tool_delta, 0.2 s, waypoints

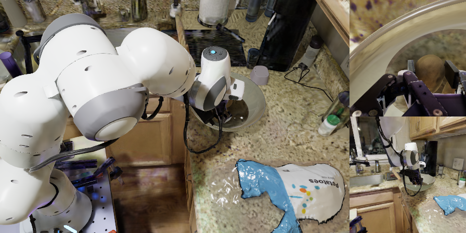R 170 813 609, 17 98 9, -49 0 87, 46. Camera 863, 0 80 60, 100 0 0

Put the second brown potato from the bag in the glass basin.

R486503509499498500460
